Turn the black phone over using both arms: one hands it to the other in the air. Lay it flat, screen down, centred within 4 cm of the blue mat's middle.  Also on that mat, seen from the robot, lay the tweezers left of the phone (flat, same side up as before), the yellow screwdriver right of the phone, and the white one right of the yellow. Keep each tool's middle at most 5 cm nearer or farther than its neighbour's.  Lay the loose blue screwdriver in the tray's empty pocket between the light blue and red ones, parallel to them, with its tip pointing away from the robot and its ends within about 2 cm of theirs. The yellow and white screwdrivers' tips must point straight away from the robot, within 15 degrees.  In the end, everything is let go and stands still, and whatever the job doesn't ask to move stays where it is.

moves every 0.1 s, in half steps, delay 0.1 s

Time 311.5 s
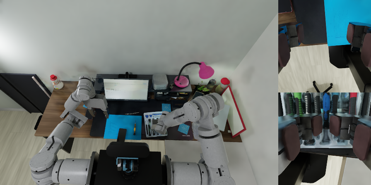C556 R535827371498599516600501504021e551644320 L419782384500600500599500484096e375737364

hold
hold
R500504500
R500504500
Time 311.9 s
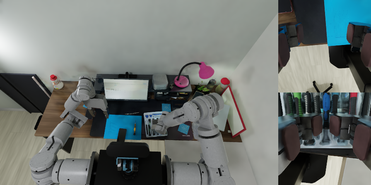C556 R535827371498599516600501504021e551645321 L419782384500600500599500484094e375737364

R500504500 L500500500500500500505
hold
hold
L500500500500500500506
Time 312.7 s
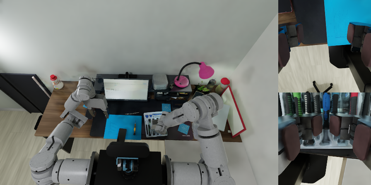C556 R535828371498599516600501504021e551645321 L419782384500600500599500484096e375737364

hold
L500500500500500500506
hold
hold
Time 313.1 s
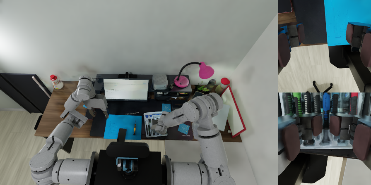C556 R535828371498599516600501504021e551645321 L419782384500600500599500484094e375737364

hold
hold
hold
hold
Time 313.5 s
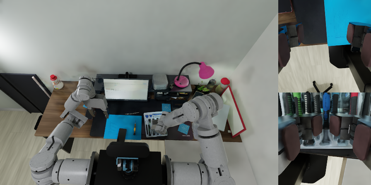C556 R535828371498599516600501504021e551645321 L419782384500600500599500484096e375737364

hold
hold
hold
hold
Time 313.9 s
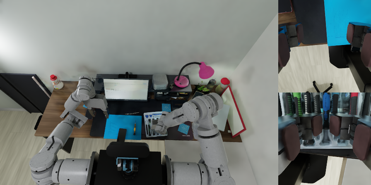C556 R535828371498599516600501504021e551645321 L419782384500600500599500484094e375737364

L500500500500500500505
hold
hold
L500500500500500500506
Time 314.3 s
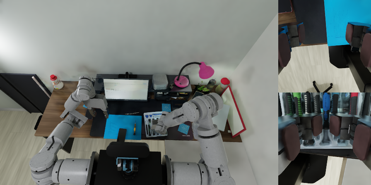C556 R535828371498599516600501504021e551645321 L419782384500600500599500484095e375737364

hold
hold
L500500500500500500507
hold
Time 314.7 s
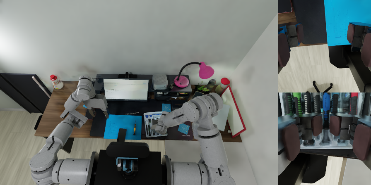C556 R535828371498599516600501504021e551645321 L419782384500600500599500484096e375737364

hold
L500500500500500500505
hold
hold
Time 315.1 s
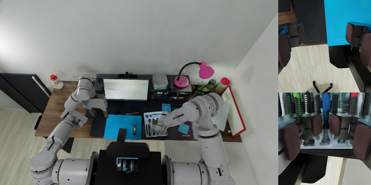C556 R535828371498599516600501504021e551645321 L419782384500600500599500484093e375737364

L500500500500500500505
hold
hold
hold
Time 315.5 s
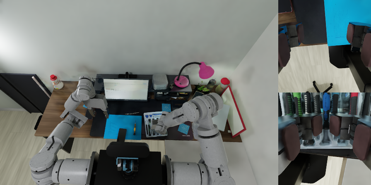C556 R535828371498599516600501504021e551645321 L419782384500600500599500484096e375737364

hold
hold
hold
hold
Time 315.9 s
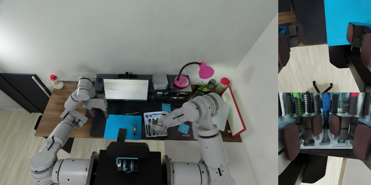C556 R535828371498599516600501504021e551645321 L419782384500600500599500484094e375737364

L500500500500500500505
hold
hold
L500500500500500500507
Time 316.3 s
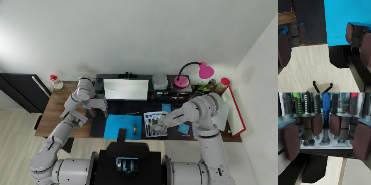C556 R535828371498599516600501504021e551645321 L419782384500600500599500484094e375737364

hold
hold
L500502500500500500506
hold
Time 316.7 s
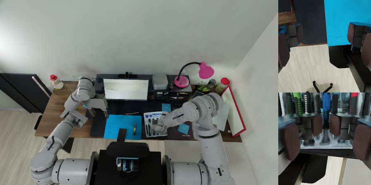C556 R535828371498599516600501504021e551645321 L419782384500600500599500484096e375737364

hold
L500500500500500500505
hold
hold
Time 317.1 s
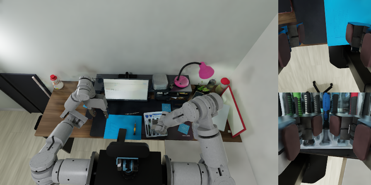C556 R535828371498599516600501504021e551645321 L419782384500600500599500484093e375737364

hold
hold
hold
hold
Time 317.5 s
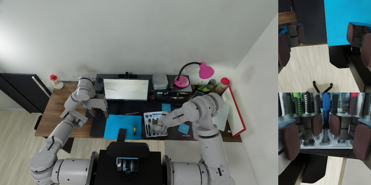C556 R535828371498599516600501504021e551645321 L419782384500600500599500484095e375737364

hold
R500500500500500500494 L500500500500500500505
R500498500500500500494
hold
